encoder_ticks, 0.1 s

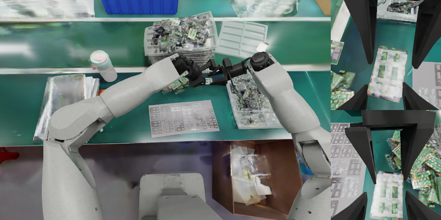R joints -69 -51 64 77 -41 -12 78, 674 -190 138, -4 83 -55, 100 7 3, 47. L joints 90 24 -93 -80 66 40 32, 677 -147 124, 13 -66 -74, -98 -17 -1, 42. Camera 294 72 715, 35 -3 -94, -3 -100 2
1266,1468,2776,2918,1580,1909,2931,47,3072,2324,992,1141,2796,2500,2417,42

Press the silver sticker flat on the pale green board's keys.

1266,1468,2776,2918,1580,1909,2931,45,3072,2324,992,1141,2796,2500,2417,30
